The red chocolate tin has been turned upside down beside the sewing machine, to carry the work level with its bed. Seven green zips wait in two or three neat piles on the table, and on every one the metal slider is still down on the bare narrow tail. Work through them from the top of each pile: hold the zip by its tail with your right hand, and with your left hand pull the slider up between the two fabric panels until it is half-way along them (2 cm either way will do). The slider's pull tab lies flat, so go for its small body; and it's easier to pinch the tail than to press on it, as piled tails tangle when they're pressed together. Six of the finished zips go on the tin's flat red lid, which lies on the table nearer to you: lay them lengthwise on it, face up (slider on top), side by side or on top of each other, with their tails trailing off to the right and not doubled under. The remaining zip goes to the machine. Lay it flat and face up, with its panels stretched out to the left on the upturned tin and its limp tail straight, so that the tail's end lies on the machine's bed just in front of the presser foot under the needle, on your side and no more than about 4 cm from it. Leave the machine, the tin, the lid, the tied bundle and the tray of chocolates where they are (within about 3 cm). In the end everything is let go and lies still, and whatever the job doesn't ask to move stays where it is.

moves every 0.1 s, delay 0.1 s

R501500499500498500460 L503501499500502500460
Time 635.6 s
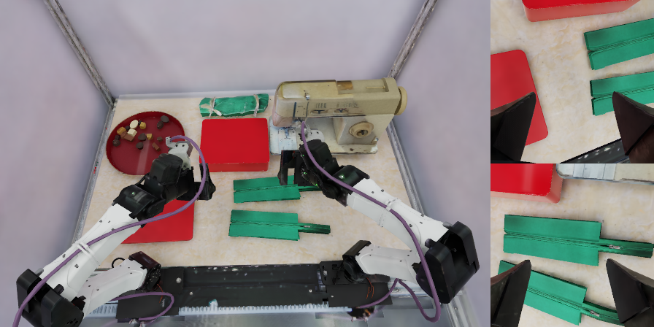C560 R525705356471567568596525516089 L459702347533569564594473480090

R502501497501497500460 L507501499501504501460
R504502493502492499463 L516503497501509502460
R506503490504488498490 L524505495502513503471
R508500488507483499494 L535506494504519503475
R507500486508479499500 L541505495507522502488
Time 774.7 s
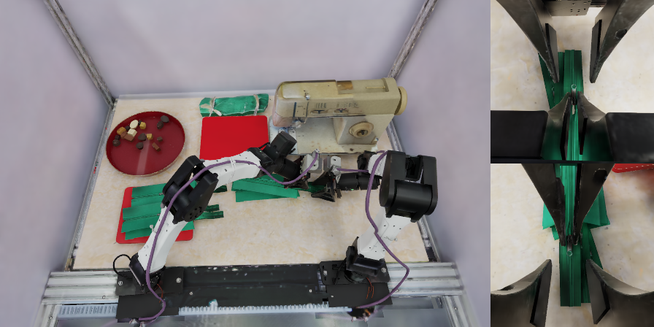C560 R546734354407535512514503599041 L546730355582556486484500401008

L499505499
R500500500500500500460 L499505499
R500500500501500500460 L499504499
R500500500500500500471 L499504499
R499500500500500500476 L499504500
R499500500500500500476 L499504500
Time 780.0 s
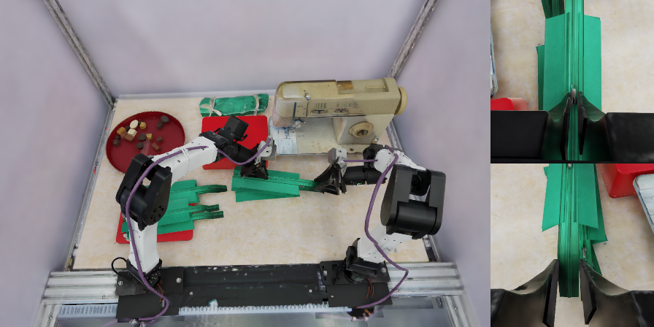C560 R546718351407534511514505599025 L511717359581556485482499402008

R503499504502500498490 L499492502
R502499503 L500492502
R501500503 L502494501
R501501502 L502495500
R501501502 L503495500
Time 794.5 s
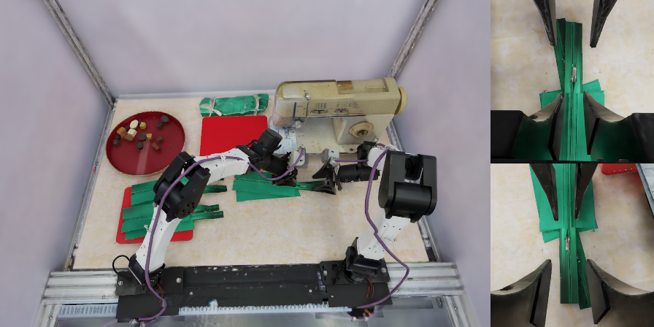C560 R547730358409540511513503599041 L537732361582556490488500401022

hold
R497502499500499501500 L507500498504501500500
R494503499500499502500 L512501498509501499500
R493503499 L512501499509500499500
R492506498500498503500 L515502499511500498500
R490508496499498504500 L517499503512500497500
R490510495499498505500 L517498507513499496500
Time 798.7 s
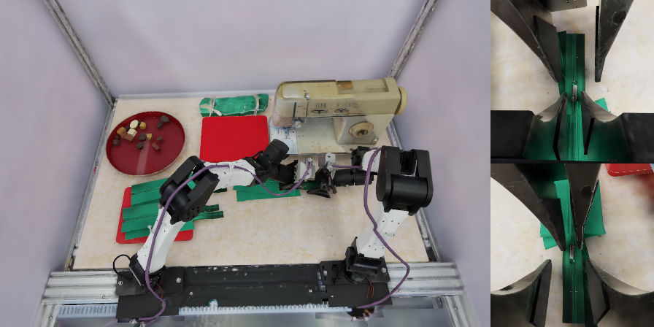C560 R543736358407535510511503599041 L544736360585553499487518402016

L498506498
L498505498
L498505498
L498505498
L498505498
L498505498
L498504498
L498504498
L498504498499500501484
L498504498499500501484
L498504499499500501491
L497504499499500501493
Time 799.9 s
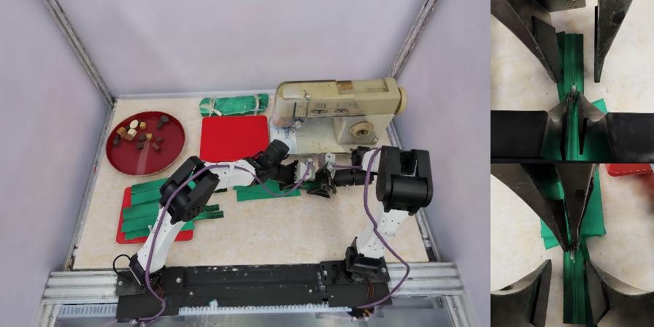C560 R543736358407535510511503599041 L544737360585553498487518402008

L497504499499500501493
L498504499499500501493
L498495499
L498485499
L498486499494500502493
L498487499490500502493
L498487499486500501493
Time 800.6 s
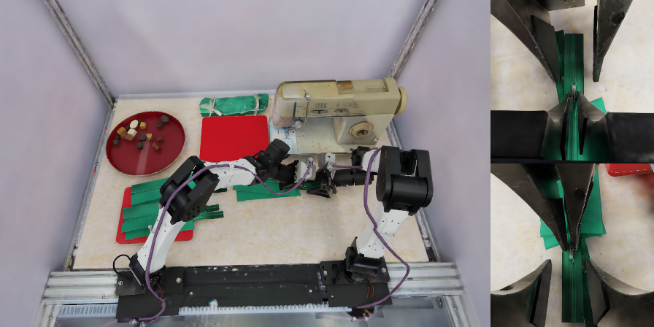C560 R543736358407535510511503599041 L543737360583556497487514402008

L499487499483499500493
L500487499487500499493
L498488501491499498493
L498484504495499496493
L499484506498499496493
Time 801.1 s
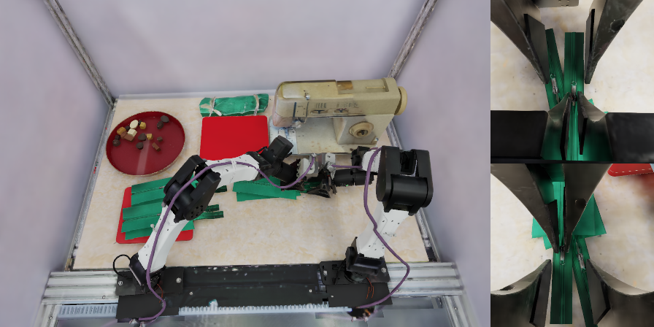C560 R543736358407535510511503599041 L544737357581558489486500401008

L499484507499499496493
L500483508500499496493
L500484508500499496493
L501484508501499496493
L503484507502499496493
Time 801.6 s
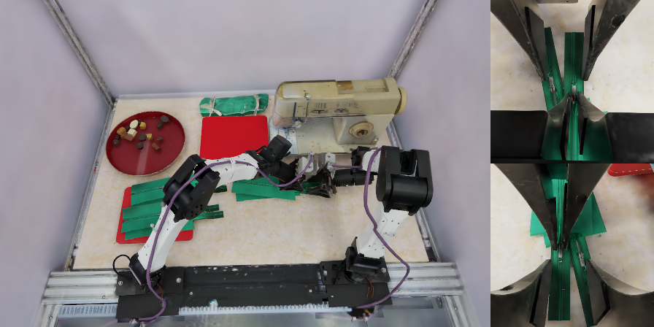C560 R543736358407535510511503599041 L542737357581557487487496401008

L505485505503500497493
L506485504504501497493
L506486503504501497493
L505488502504501497493
L503491501503501497493
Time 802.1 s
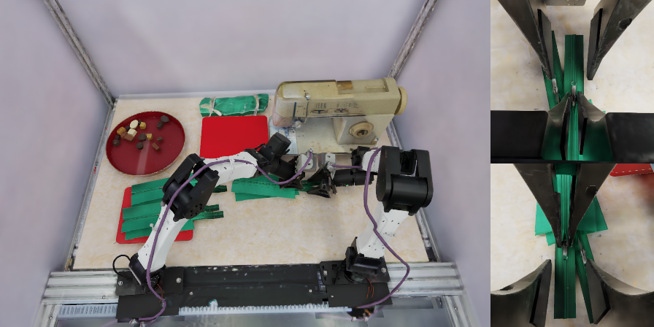C560 R543736358407535510511503599041 L543736358582557488488496401008

L503491501503501498493
L503491501503501498493
L503492501503501498493
L503492501502501498493
L502493501
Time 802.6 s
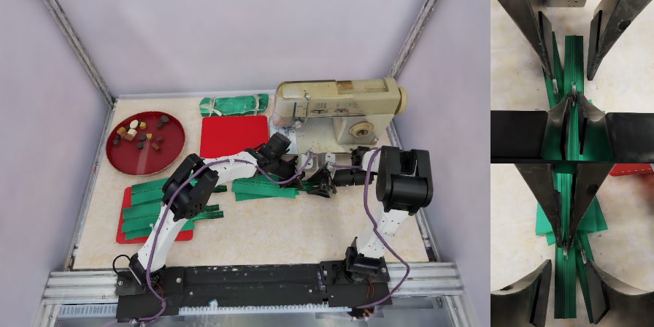C560 R544736358407535510511503599041 L543735359582556488488497401008

L502496501
L502498500
hold
hold
hold
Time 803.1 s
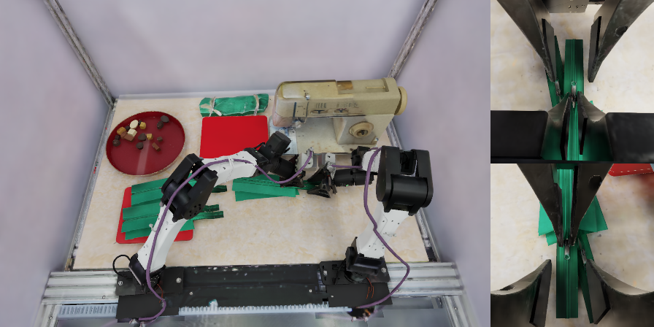C560 R544736358407536510511503599041 L543734359582555489487499401008

R500500500500500500460
R500500500500500500460
R500500499500500500471
R500500500500500500476
R500500500500500500476
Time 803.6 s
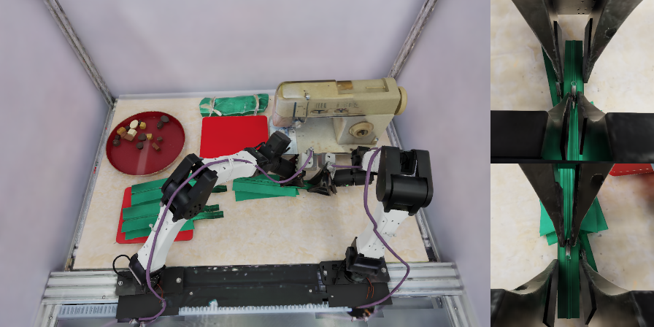C560 R544736358407536509511503599025 L543733359583555489487499401008

R500500500500500500476
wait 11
L494501500
L488501501
R500499500 L473500501
R500498500 L459499502
R500497500 L456498502
R501491500 L453492503
R504488500 L450489503
R507487499500501496490 L441487504501498503493
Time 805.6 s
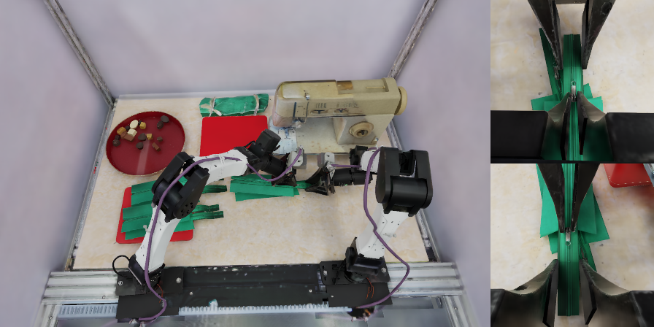C560 R541732357405531508509503600025 L536730359584552487485499401008

R511493500499501494490 L444493505500497505493
R512485500498501493490 L436485506499496506493
R511473498498501494490 L437473505500497505493
R509470496498501495490 L443471502500498504493
R508472496498501496490 L450473501501498503493
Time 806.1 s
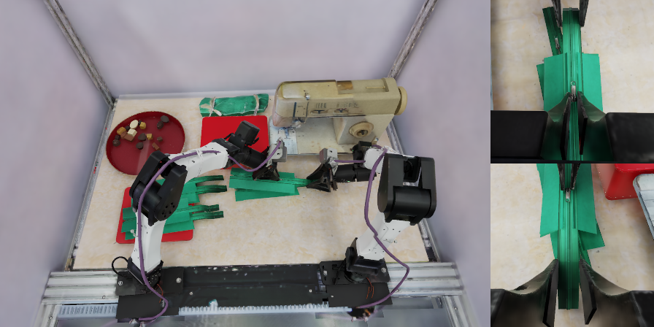C560 R541722357406532509510500600025 L518719361584552487485499401008

R507487495496500496490 L465489499500498504493
R506499495495500496490 L477502498499499504493
R506505496495500496490 L485508498499499504493
R505504498496500497490 L488508500500499503493
R505503500497501498490 L489508501
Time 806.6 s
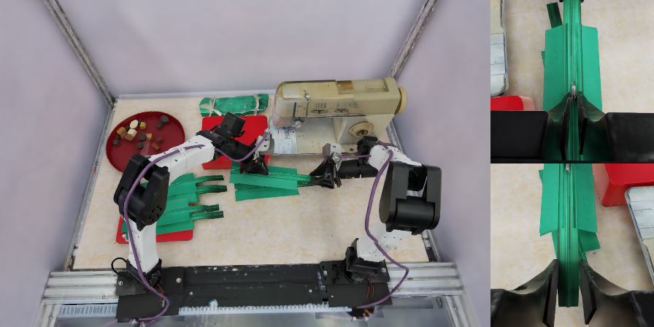C560 R542718356406534510510500599025 L512714361584552487486498401008

R504502500497501498490 L490507501
R503502501 L491507501
R502501500 L493506501
L495505501
L497505500
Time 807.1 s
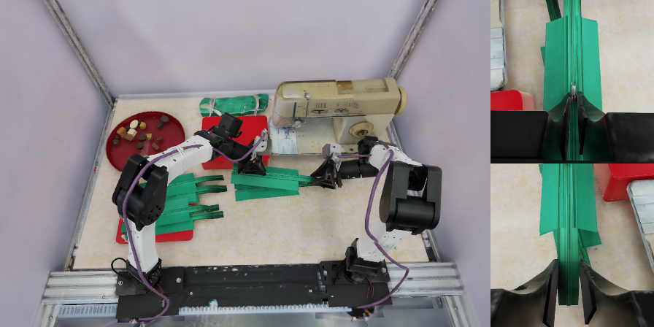C560 R543719356407536509510501599025 L510715361584553487486498401008

L498504500
L499504500
R499498501 L499503501
R499498501 L499503501
R499498501 L499503501
R499499501 L500503501
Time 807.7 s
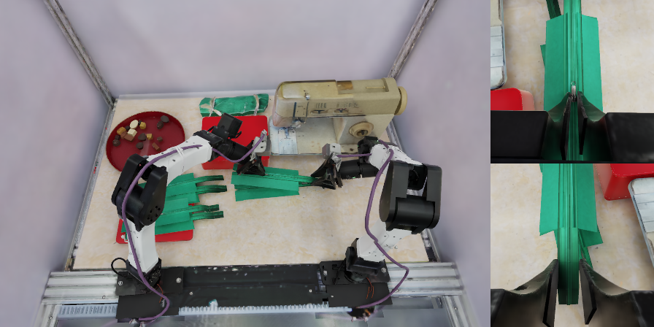C560 R544719356407537509510503599025 L509715361584553488486499401008

R499499501 L500502501
hold
R499499502
R499499501
hold
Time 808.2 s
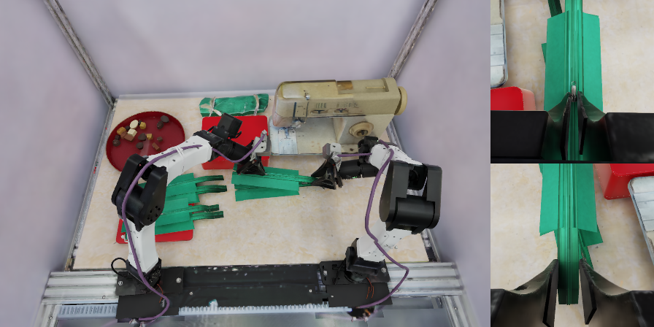C560 R544719356407537509511504599025 L509715361583554489487499401008

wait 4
R499499501501500501517
R499499501501500501517
R499499501501499501517
L502499497
L503498496498502498493
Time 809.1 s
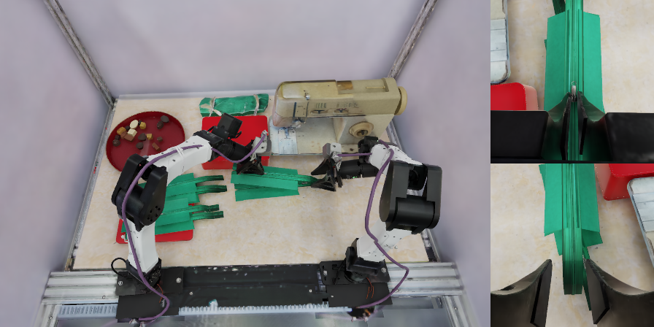C560 R544719356407536509511504599041 L508716363582556491488500401008

L503498496498502498493
R500499502 L503498496498502498493
L498498494
L494498493498501498493
L481498488498499499493
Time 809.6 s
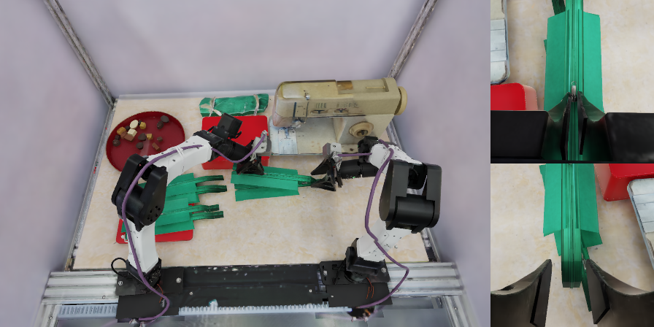C560 R544719356407536509511503599041 L509716362583556490488500401008

L468499484498497500493
L457495481499496500493
L455489483502496500493
L456489482502497500493
R500501500 L456493480501498500493
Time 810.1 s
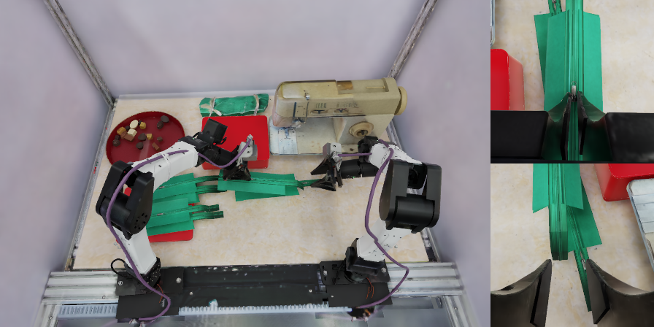C560 R544719356407536509510503599041 L496717358582557493494497400008

R500503501500499499500 L455498478499498501493
R500504502 L454500476498498501493
R500504502 L467500480
R501507503500498498500 L467499479499500500493
R501511505500496496500 L466500477499500500493
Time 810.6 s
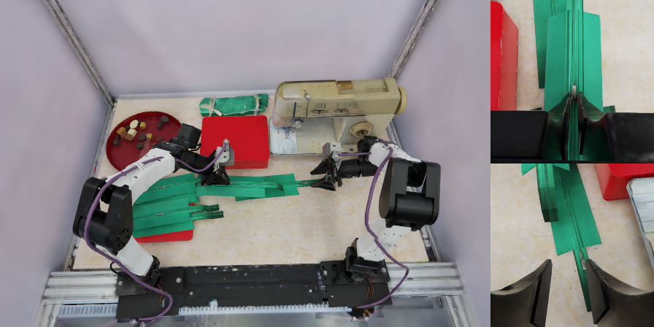C560 R544720356407536508510503599041 L480715353581559498500498400008

R501514507500495495500 L458501474498498500493
R501513504500496495500 L468500478
R503516502500495494500 L469499477498500500493
R504519503501494492500 L468501475497500500493
R505523506501493491500 L459502472496499500493
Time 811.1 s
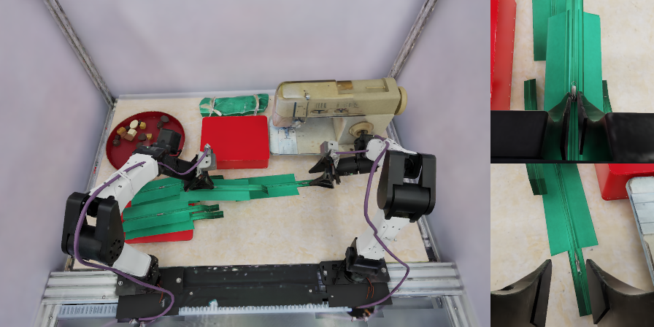C560 R543723360407536504506503600041 L466714349580561502504498400008

R504520503500494492500 L468502475496499500493
R505519502500494492500 L470501473497500499493
R505517502500494492500 L470502471496501499493
R505519503500494491500 L462501470496499499493
R505517501500495492500 L472501474496500499493
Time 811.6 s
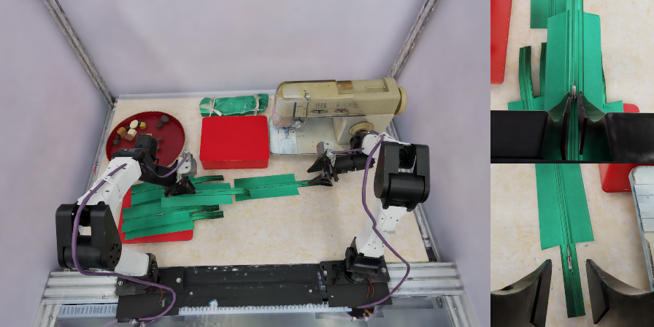C560 R544728363408540499500502600041 L450714345578562507511498401008

R505514498500495493500 L474502472496501499493
R505512498500496493500 L473504470496501499493
R505511499500496494500 L467505470496499499493
R504510497499497494500 L465512470496499500493
R504508496499498495500 L470518469495501500493
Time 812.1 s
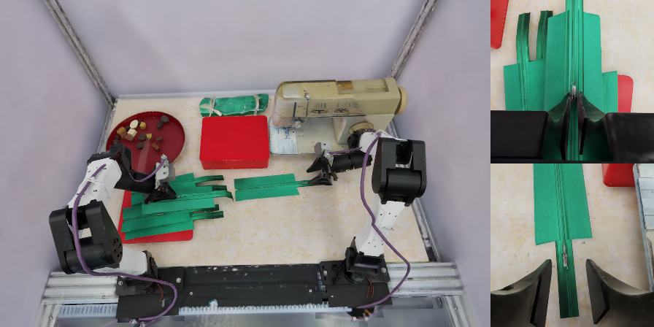C560 R544731364409542497497502600041 L438714342577562511516499401008

R504507495499498495500 L477521470493502500493
R504506496499498495500 L482522473493503500493
R504506495499498495500 L487521476494503500493
R504505496499498496500 L489519478494503500493
R503504497499499497500 L492517479493502499493
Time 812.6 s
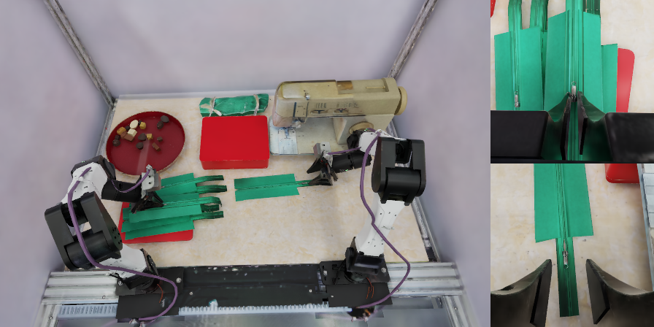C560 R545732364410544496496502600041 L428720338576563513518500402008

R502502498 L495515481493502499493
L497514481493502499493
L499514482493502499493
L499514484494501498493
L500514485494501498493
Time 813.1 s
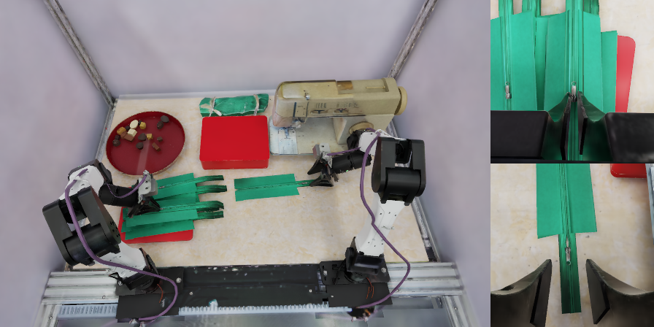C560 R545733363412546494495503600041 L425724335576564512517498402008

L500514487495501499493
L500512488495502499493
L501510489495502499493
L501508489495501499493
L501507489495501499493
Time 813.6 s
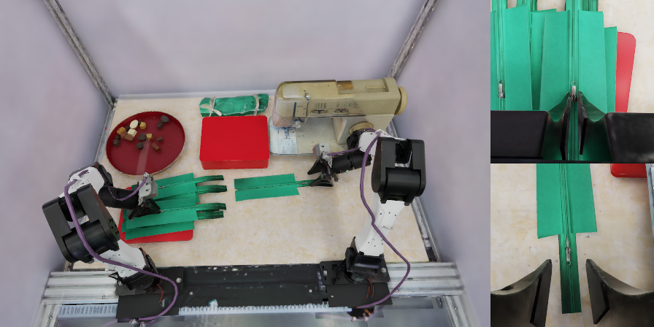C560 R545733363412546494495503600041 L424726335576564512517498402008

L502506488495501499493
L502506488495501499493
L502505489495501499493
L501503492497501499493
L501500495
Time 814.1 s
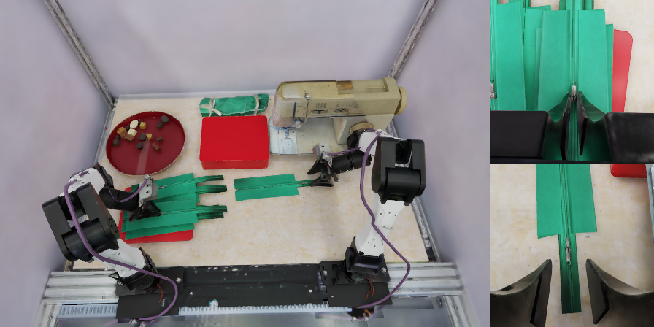C560 R545733363412546494495503600041 L424728333576564510517495402008

L501499496
L501499497
L501499497
L501499498
hold
